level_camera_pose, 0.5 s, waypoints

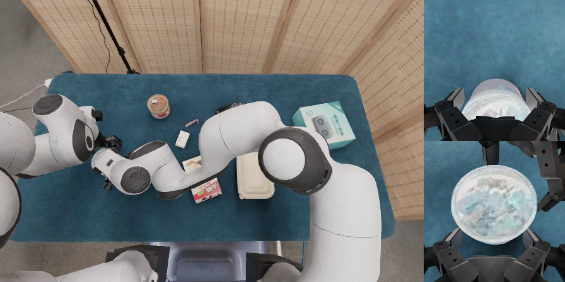R -343 825 216, -50 82 30, 54 3 84, 85. L -385 798 279, 0 100 -1, 98 0 18, 85. Camera 855, 1 93 37, 100 -1 0
R414706304450582530554503584085 L404700320500600499598500518085

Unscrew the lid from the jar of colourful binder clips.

R413707305453582531555500583085 L404700318500600499598500518085
